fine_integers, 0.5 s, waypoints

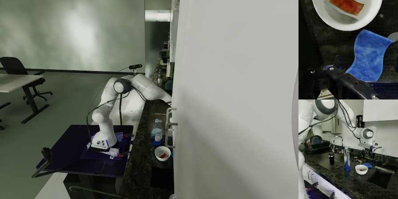R 578 -214 81, -14 6 -99, 34 94 1, 87. Camera 388 -977 902, -2 88 -47, 100 3 0
57767,-21395,8118,-5172,-29465,-581,8693

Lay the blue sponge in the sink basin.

60176,-20636,4831,-5351,-29142,-470,8760
